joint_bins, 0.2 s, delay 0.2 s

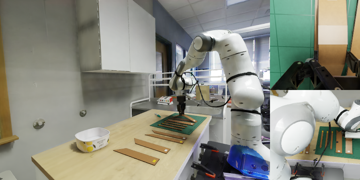R joints 0 14 -41 -129 12 138 -46, 405 -345 54, -3 1 -100, 5 100 1, 51. Camera 49 797 362, 60 -80 -7, -80 -60 -4

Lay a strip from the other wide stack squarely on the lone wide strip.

127 130 130 127 130 132 126 35
